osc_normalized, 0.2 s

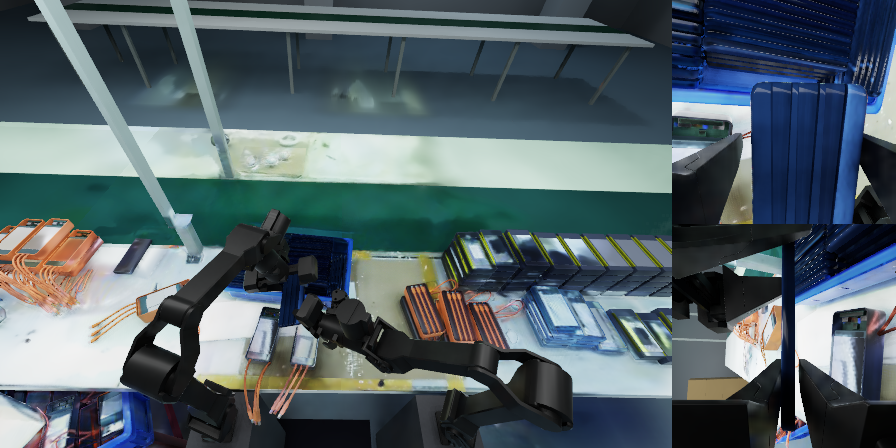R 205 103 154, 45 83 -32, 0 -36 -93, 9. L 287 127 148, 12 -31 -94, 3 -95 32, 67. Camera -102 30 815, 68 -2 -73, 1 -100 3

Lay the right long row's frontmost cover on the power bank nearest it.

[-0.001, 0.000, 0.000, 0.000, 0.000, 0.000, 0.30, -0.005, -0.005, -0.003, -0.005, 0.011, 0.000, -0.27]
